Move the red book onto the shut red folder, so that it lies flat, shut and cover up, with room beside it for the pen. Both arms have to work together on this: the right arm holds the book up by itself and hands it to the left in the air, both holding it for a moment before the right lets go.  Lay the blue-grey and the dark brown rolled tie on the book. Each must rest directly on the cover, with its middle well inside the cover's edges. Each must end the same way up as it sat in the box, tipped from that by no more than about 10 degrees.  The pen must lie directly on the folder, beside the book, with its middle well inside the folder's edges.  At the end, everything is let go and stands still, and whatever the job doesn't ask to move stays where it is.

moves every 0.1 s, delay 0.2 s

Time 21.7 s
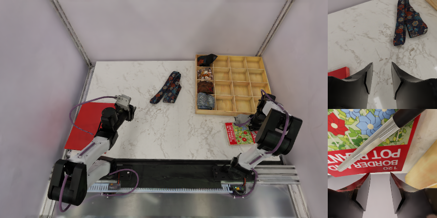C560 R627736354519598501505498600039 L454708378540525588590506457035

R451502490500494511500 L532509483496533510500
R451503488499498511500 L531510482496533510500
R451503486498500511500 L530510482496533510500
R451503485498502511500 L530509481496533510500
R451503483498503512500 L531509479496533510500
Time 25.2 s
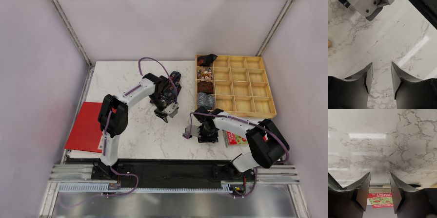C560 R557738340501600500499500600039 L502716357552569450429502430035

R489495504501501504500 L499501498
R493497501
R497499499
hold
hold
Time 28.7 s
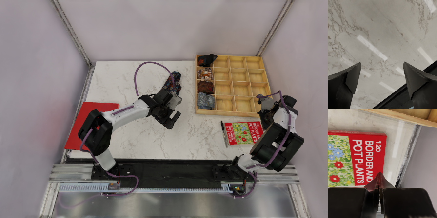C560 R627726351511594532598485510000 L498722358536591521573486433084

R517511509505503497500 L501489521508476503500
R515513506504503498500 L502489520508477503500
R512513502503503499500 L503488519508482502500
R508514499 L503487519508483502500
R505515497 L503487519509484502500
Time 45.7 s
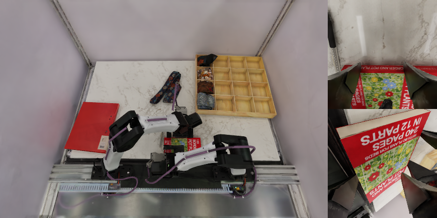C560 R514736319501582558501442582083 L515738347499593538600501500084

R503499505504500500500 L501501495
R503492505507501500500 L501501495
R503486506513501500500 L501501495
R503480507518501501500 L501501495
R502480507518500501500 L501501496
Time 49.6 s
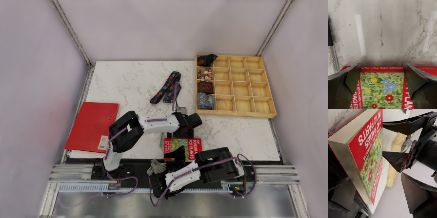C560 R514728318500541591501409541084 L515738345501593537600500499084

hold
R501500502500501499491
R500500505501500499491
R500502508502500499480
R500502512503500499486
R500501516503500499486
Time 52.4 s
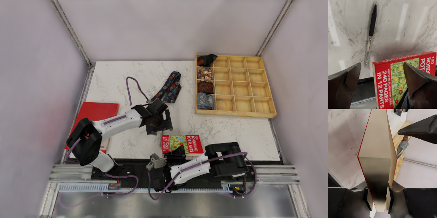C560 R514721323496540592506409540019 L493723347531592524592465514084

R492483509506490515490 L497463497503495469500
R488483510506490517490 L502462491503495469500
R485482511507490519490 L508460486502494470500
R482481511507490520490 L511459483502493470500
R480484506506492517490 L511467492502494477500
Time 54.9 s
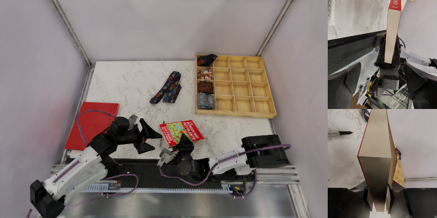C560 R514709333462514591532409527019 L487700325581552527542416535084

R493497498499498504490 L503491508504498497500
R497498499 L502494505503499498500
L500498503
L499500503
L499501501
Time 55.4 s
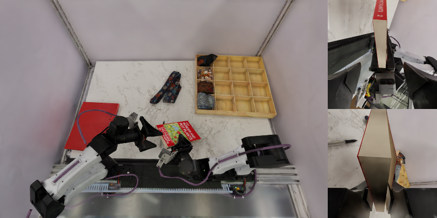C560 R511708332457514589537412531019 L489696327584546530537413532084

L499502501
L499502501
L499502501
L499502500
hold
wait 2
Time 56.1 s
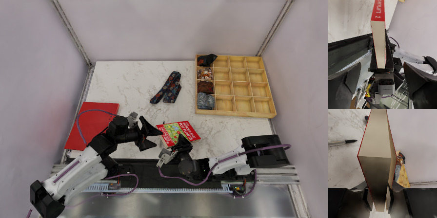C560 R511708332457514589537412531019 L489696327584546530536412531084

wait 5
L511508503
L522515508500500501500
L530519512
L533517514501498500500
L529506516503496497500
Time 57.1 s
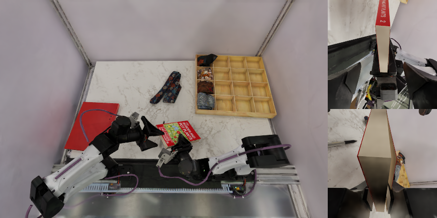C560 R511708332457513589537412531019 L492702328582550528541415533084

L525497517505496494500
L517492513505496493460
L511489509504497493460
L507488505503498494460
L505492502502499496460
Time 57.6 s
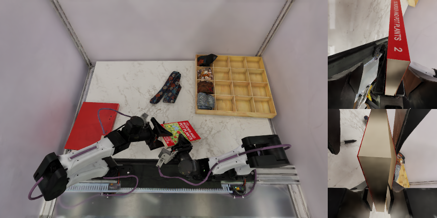C560 R511708332457513590537412531019 L500707331580552529542416534060

L504494500501500497460
L502498499500500499473
L501501497499501500481
L501501498500501500481
L501501498500501500481
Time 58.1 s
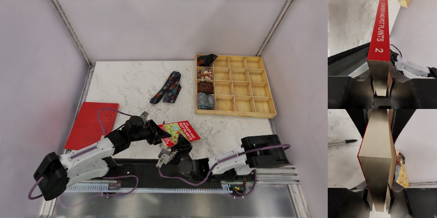C560 R511708332457514589535412531019 L501704332582548532538413533019

L500501498
L500501498
L500502498
L500502499
L500502499
L500502499
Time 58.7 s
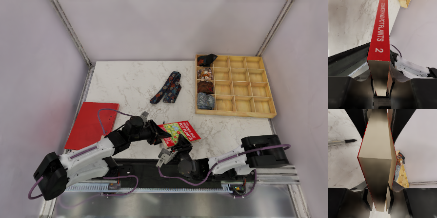C560 R511708332457514589536412531019 L501704332582547532537413533019

R500499500500500501540 L499502499
R500500500500500501540 L499502499
R500500500500500501537 L500501499
R498502499499498500505 L502492502
R498502499 L503490503
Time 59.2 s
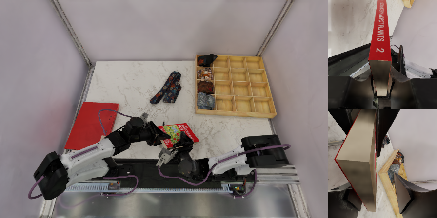C560 R511708333459513590537412530056 L500707331581550531540415534019

R498502499 L503491502
R498502499 L503491502
R504500487 L503491502
R510498475 L503491502
R518496467 L491491510502496498490
R524496466 L478490518503491497490
R533498476501503496525 L467490524504487497490
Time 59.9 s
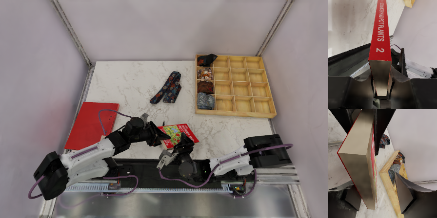C560 R512706329456513589538413531059 L500707331581550530540415534019

R540499484503505493525 L459493527505485497490
R549499494504505492519 L459499522504486498490
R555497501505504491500 L460506518501488499490
R548496504505503492500 L461507517501489499490
R540495506506503493500 L461505517501490499490
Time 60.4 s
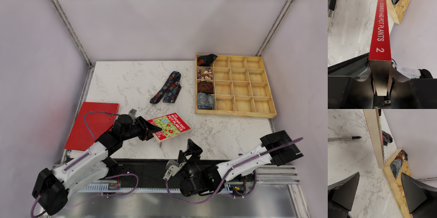C560 R518703318455515588541416535083 L487703342575545549531412535019

R530494507506502494500 L462503516502490498490
R521495507506502494500 L464502515502491498490
R514496506507501494500 L465502514503491498490
R510495504506500495500 L466502514503492498490
R507495503506500496500 L465502514503492497490
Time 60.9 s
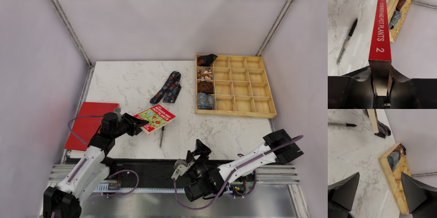C560 R526703318458517589540415535083 L472704351565544562524411538019

R507495502506500496500 L465501515503492497490
R506496502505500496500 L466501514504492497490
R504497502505500496500 L467501514505492497490
R503498502503500497500 L467501511506492497490
R502499501502500498500 L465502508507492497490
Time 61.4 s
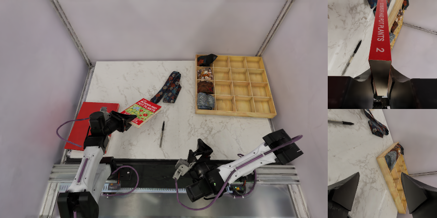C560 R528702319458515590539414532083 L456704359552542574516410540019

L463503503507492498490
L463504499507492498490
L464506496507492498490
L465507495507493498490
L466508494507493498490
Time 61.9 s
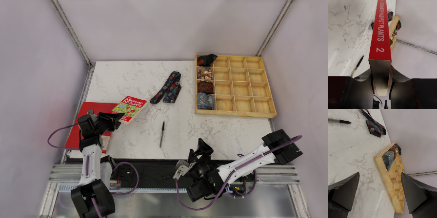C560 R528702319459513590537412530083 L440706363538539584507408539019

L465507495507493498490
L465507494508493499490
L466506495508493499490
L466508495509494499490
L468509495509495500490
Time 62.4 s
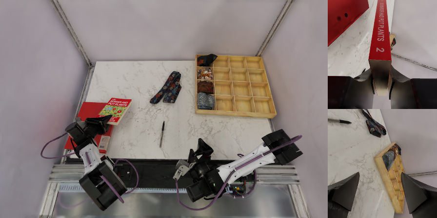C560 R528702319458513590537412530083 L420711362521536591498407538019

L471508496509496500490
L483503496508499502490
L490502497508502503490
L495502497508504503490
L495507497506504500490
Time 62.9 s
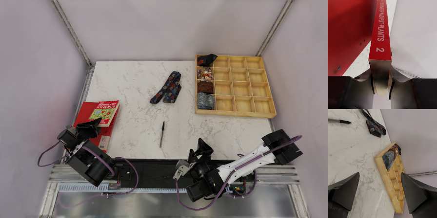C560 R528702319458513590537412530083 L408717362511535593491407536019

L496507496505503500490
L498502497506504501490
L499500497506504501490
L499500497506503500490
L499501497505503499490
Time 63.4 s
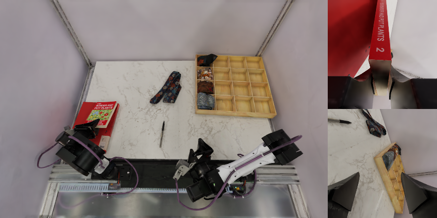C560 R528702319458513590537412530083 L404721362510533594493406534019

L498502497504502499490
L499501496503502499490
L500500497502501499490
L501499497
L501499497
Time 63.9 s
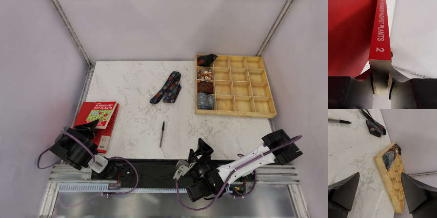C560 R528702319458513590537412530083 L403723362512530595494405531019

L501499497
L501499497
L501499497
L502499498
L504499499501502498490
L505499499501502498490
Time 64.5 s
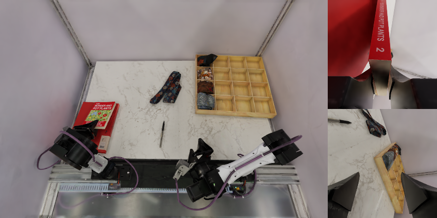C560 R528702319458513590537412530083 L402723362510530595494405531019

L504499499
L504499499
L503499499
hold
hold
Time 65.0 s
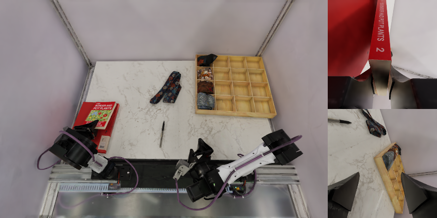C560 R528702319458513590537412530083 L402722362512529595494405530019

hold
hold
L501501500500500499540
L501501500500500499540
L500501500500500500537
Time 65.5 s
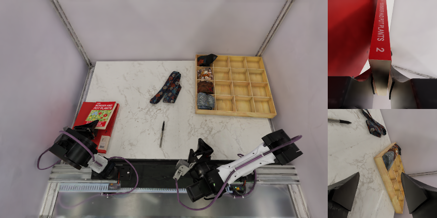C560 R528702319458513590537412530083 L403722361513529595494405530021

L499502500
L498503500
L498503500
L498503500
L496510495491499500500
L495517489484500501500
L493519482479500501500
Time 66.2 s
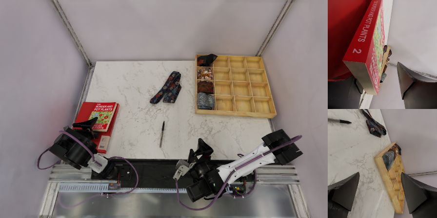C560 R528702319458514590537412530083 L403722361514528595494405529059

L493518478477500503500
L499516471479501501500
L505514466481502499500
L508505466485504501500
L510496468489506503500
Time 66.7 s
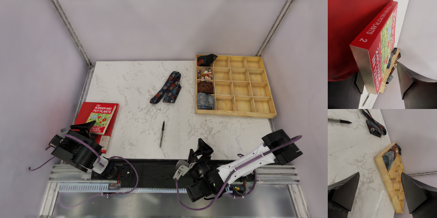C560 R528702319458514590537412530083 L399726356512544589497411545059

L516484477492510509476
L520476484494513512476
L529470493495517515482
L533468500495518517500
L541474505494519518500
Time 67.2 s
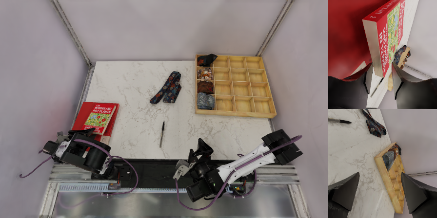C560 R528702319458514590537412530083 L400722348511552585509415551036

L544481506493518518500
L544489506492516518500
L542494506492513518500
L540500505492511518500
L538504505492509519500
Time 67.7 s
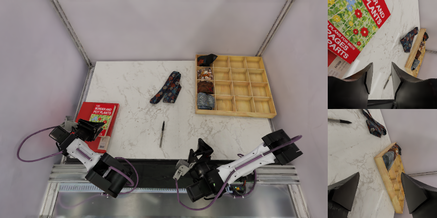C560 R528702319458514590537412530083 L416711351519554582546422542035

L535509505492507520500
L532512506493506521500
L529513505494503522500
L525512506497501523500
L523512504499499522500
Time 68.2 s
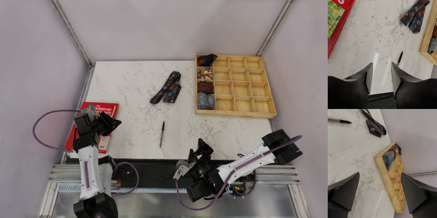C560 R528702319458514590537412530083 L437709353527561575572436526035

L521511504500498521500
L520512504501497520500
L521513504501496520500
L523511505503497520500
L525506507505497519500
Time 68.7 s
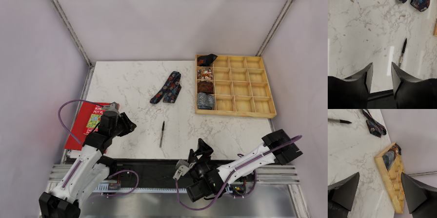C560 R528702319458514590537412530083 L457715349526569567589455511035

L526500510507498518500
L529494513509499517500
L532492514510500515500
L534494514510501515500
L532496514510501514500
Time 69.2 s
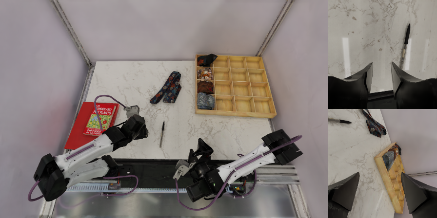C560 R528702319458514590537412530083 L470721346519576563597474502035

L528495514510501513500
L523493514510501510500
L513490513510499507500
L509490513509499507500
L507491512509499507500
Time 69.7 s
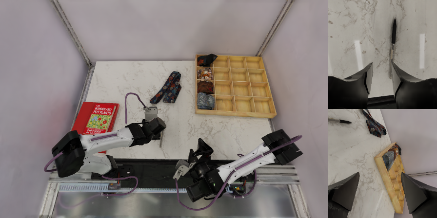C560 R528702319458514590537412530083 L483725346514577562599489492035

L509492511508500507500
L508493510507500507500
L506492509507500507500
L506491510508500507500
L505492509508500508500
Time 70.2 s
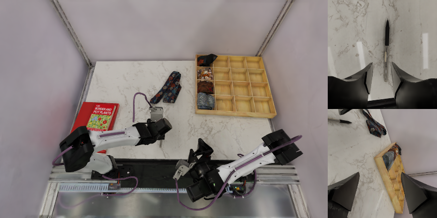C560 R528702319458514590537412530083 L488727347512577563599492490035

L505493509508501508500
L502491509508500507500
L499490509508499506500
L497489509508499505500
L497489509507499505500
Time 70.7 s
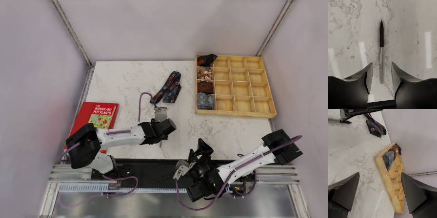C560 R528702319458514590537412530083 L491728348511577563599495488035

L497489508507499505500
L496489508507498505500
L495491507507498505500
L493495505505498505500
L492499503503498505500
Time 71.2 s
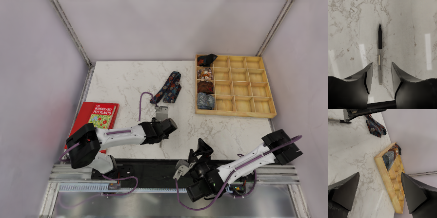C560 R528702319458514590537412530083 L492726349512575565599496487035

L493500502501499503500
L496500501
hold
hold
hold
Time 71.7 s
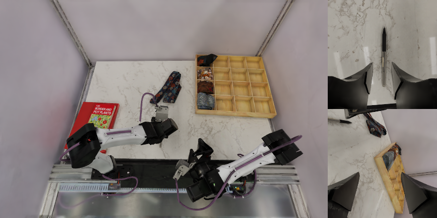C560 R528702319458514590537412530083 L491725350508573568599501488035

hold
L501512500
L502522500
L503525500
L501530499
L502526500500501499500
L503522500
L503519500
